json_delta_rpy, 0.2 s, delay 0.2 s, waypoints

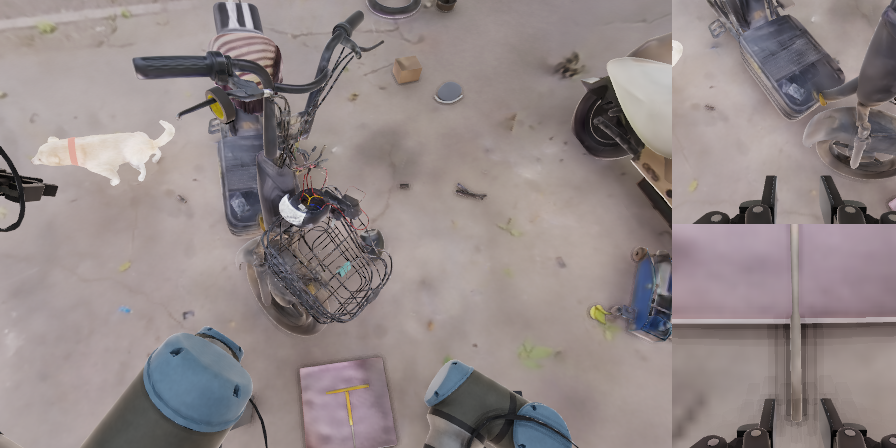R -197 -64 45, 28 4 -96, 16 -99 0, 32. L 394 560 942, 42 -17 -89, -37 -93 0, 32. Camera 77 21 1467, 43 1 -90, 2 -100 0

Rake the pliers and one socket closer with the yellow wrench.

{"right": {"position": {"x": 16.5, "y": 3.6, "z": -19.5}, "rotation": {"roll": 0.1, "pitch": -0.1, "yaw": 0.3}}, "left": {"position": {"x": -0.1, "y": -0.1, "z": -0.2}, "rotation": {"roll": 0.0, "pitch": 0.0, "yaw": 0.1}}}
